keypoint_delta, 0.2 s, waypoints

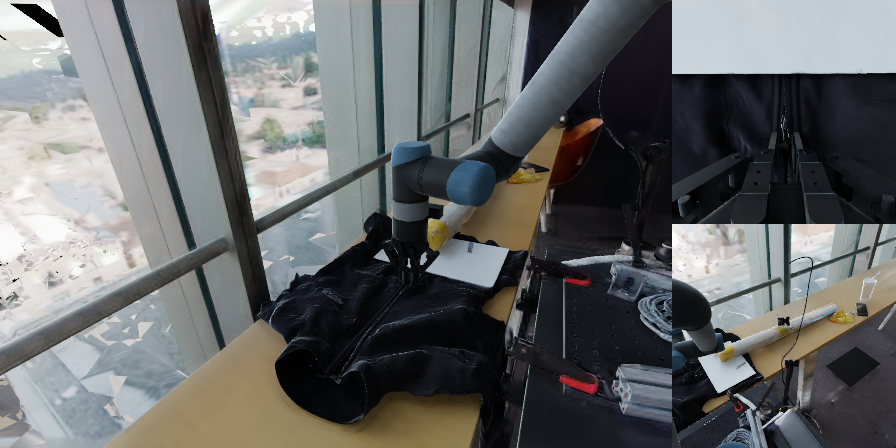R 132 434 640, 0 100 0, 81 0 -58, 12. Camera 474, -3 41 91, 100 8 0

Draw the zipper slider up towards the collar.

R479497471510501493490501507
